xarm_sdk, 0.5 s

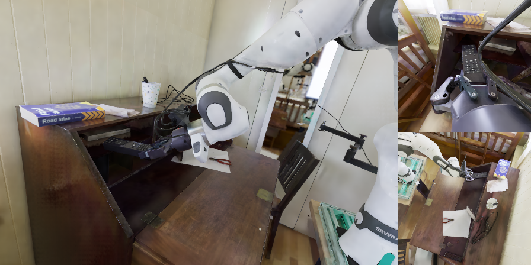R 708 114 166, 83 25 -50, 29 -96 -1, 55. Camera 359 601 461, 32 -89 -32, -91 -38 17
arm.set_servo_cartesian([707.5, 113.9, 166.5, -179.3, -59.8, 16.2])
arm.set_gripper_position(531)

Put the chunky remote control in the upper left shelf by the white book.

arm.set_servo_cartesian([757.2, 122.9, 163.8, -180.2, -60.6, 16.2])
arm.set_gripper_position(142)
